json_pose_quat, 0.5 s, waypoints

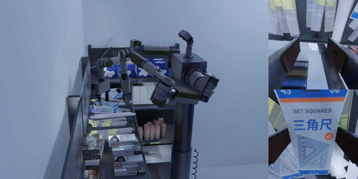R 595 -81 20, -4 4 -100, -58 -81 -1, 81. L 451 243 153, -7 -3 -100, 8 -100 2, 50. Camera 566 1774 793, -10 -93 -34, -99 11 0
{"right": {"position": [0.595, -0.081, 0.020], "rotation": [0.011, -0.952, 0.306, 0.025], "gripper": 0.081}, "left": {"position": [0.451, 0.243, 0.153], "rotation": [0.012, 0.999, 0.040, -0.034], "gripper": 0.050}}

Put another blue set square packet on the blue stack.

{"right": {"position": [0.595, -0.081, 0.032], "rotation": [0.014, -0.951, 0.309, 0.026], "gripper": 0.076}, "left": {"position": [0.449, 0.241, 0.150], "rotation": [0.014, 0.999, 0.037, -0.033], "gripper": 0.049}}
